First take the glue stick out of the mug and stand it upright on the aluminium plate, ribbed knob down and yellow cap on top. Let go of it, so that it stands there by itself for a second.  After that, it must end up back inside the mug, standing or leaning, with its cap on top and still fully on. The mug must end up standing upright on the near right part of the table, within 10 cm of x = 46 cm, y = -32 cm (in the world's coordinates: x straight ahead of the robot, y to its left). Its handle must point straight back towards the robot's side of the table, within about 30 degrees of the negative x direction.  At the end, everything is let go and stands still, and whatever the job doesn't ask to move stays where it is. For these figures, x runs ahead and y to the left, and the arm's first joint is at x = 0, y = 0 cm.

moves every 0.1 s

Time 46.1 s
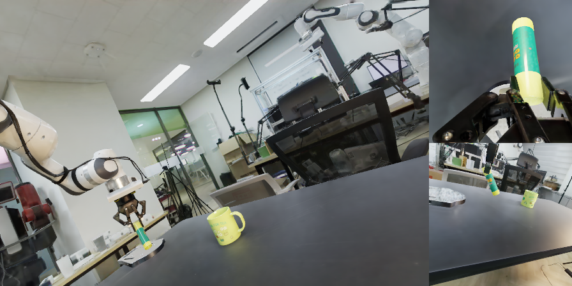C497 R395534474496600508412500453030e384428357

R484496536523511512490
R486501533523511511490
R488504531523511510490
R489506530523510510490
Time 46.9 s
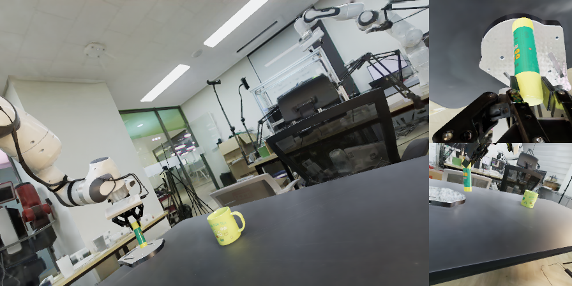C497 R386534491484587546405499468030e388428357

R502508516512504503490
R504508514511504502490
R506507513510504501490
R506507513509504501490
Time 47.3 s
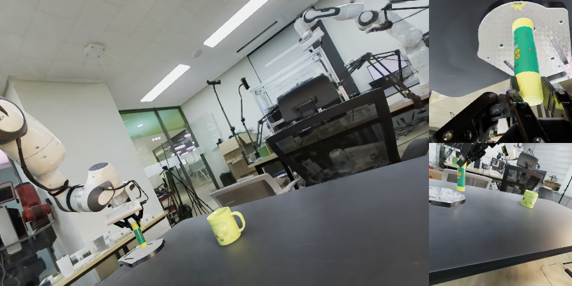C497 R384535495483582554404498472030e390431358

R506507512509504500490
R506508512509503500490
R507508511508503500490
R509508508506503500490
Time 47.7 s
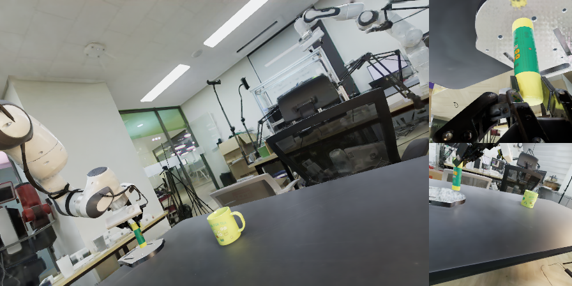C497 R382535498482578560404498474030e391433359

R511507505504502499490
R511506504503502499490
R511505504503501498490
R510505504503501498490
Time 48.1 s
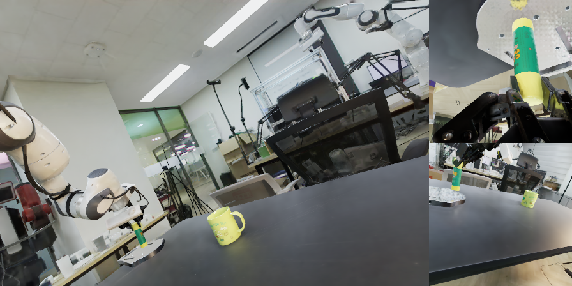C497 R383535498483577561403499474030e392434360

R509505503
R506504502
R503502502
R501500502
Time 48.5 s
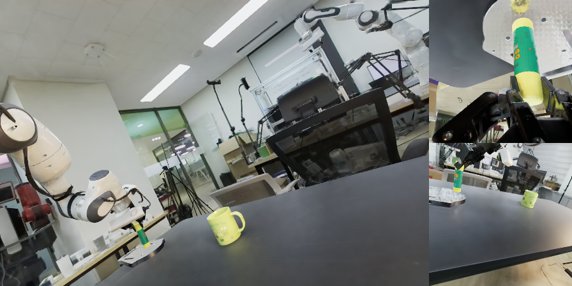C497 R385537498484576563403500475030e392435360

R500498502
R499498502
hold
hold
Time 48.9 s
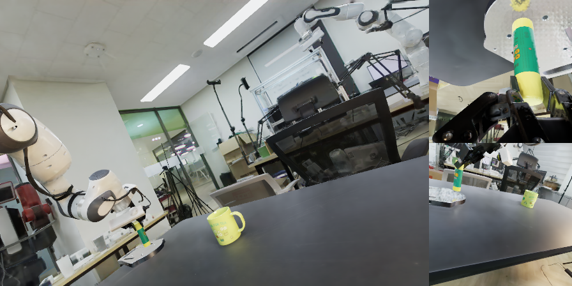C497 R385536499484576563403501475030e392435360

hold
hold
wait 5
R501506500
R501510500
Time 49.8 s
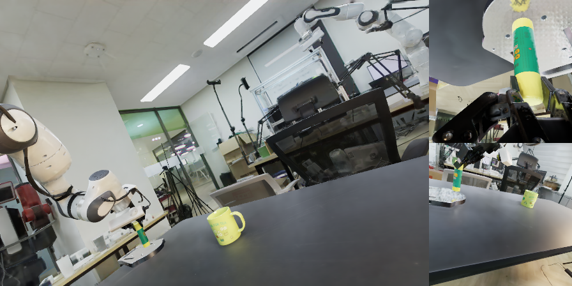C497 R385537499484576563403501475030e392435360

R501512500
R501512500
R501511501
R501509501
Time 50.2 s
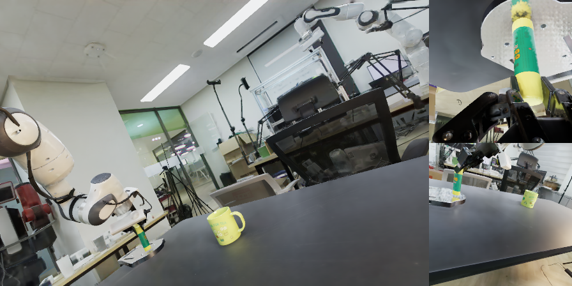C497 R385541498484577562403500475030e392437361

R501509502
R501508502
R501505502
R501504501
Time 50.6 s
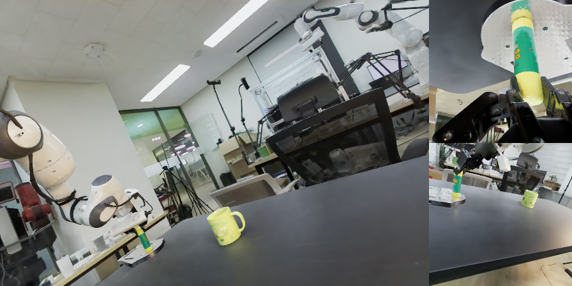C497 R385542499484577562403500475030e392438362

R501504500
R501504500
R501504500
R501504500
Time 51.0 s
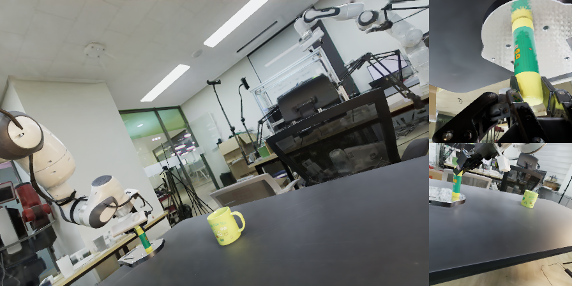C497 R385542499484576563403500475030e392439362

R501504499
R501504499
R501504499
R501504499
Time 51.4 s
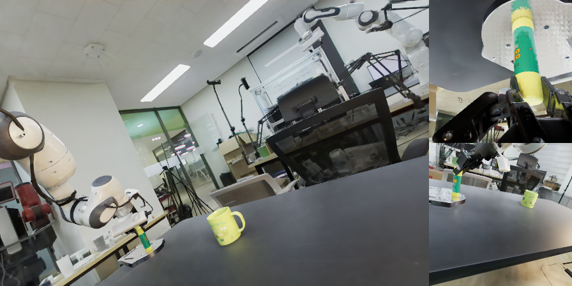C497 R385542499484576563403500475030e393439362

R501504499
R501504498
R501504498
R501502498499500500540
R501499498499500500540
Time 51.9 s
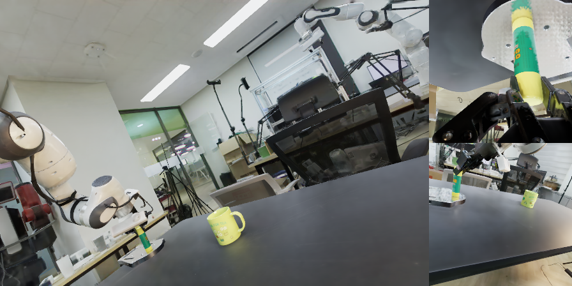C497 R385543499484576563403500475034e393439362

R501499498499500500540
R500496499499500500532
R500492501497500499522
R499489502494500498512
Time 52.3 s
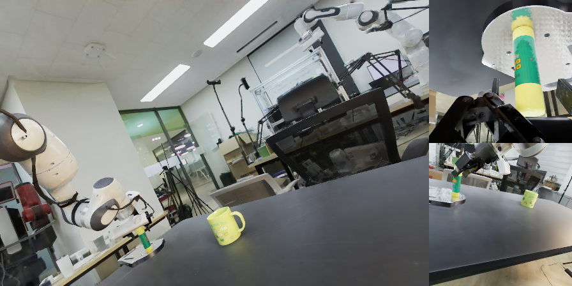C497 R385545498484577562403500475069e392440363

R499489502488500497500
R497486502484501496500
R496482502480501495500
R496478502478502495500
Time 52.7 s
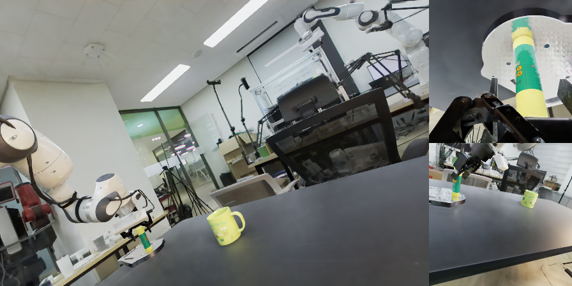C497 R385548498486585551404500473071e386440364

R497478501477503495500
R500480501478503494500
R502483503482504495500
R503488505486504495500
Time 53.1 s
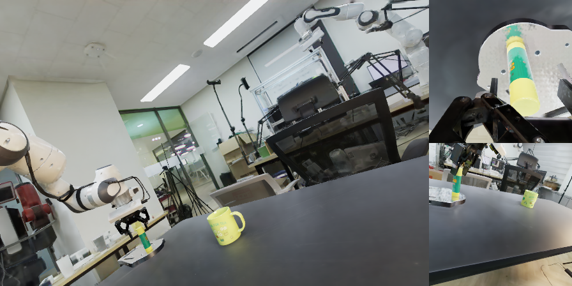C497 R384545497490595529404499472071e379442366

R503491506491504497500
R502491506495504498500
R501489505497504499500
R501487503498504499500
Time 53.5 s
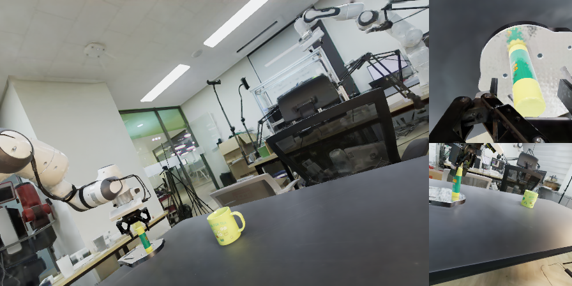C497 R384546498492597524404499472071e379447368

R501485502498504499500
R500484501499504499500
R500486501499503499500
R499491499
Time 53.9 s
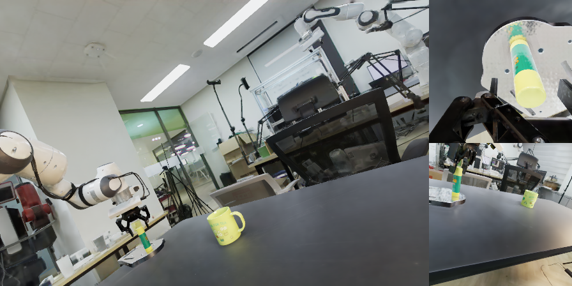C497 R385544499493597524403499474071e378447368

R500495497
R500497497
R501499497
R501499497
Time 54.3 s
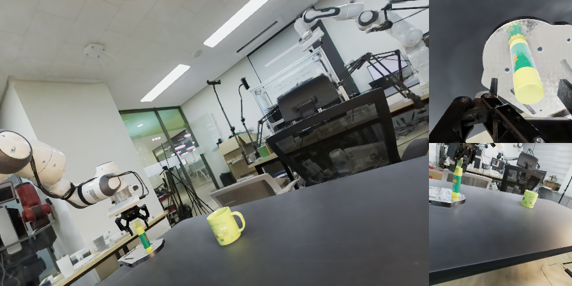C497 R384543499494597523403500475071e378447368

R500499497
R500500497
R500500497
R500501497
R500500498
hold
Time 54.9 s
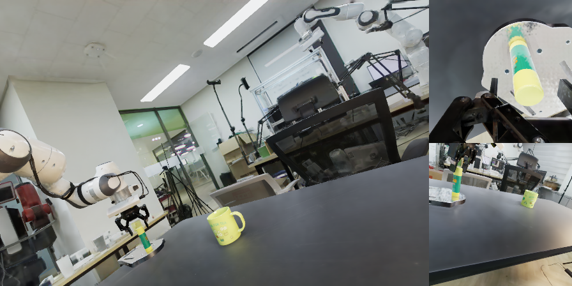C497 R385543498494597523403499476071e378446368

hold
hold
hold
hold
hold
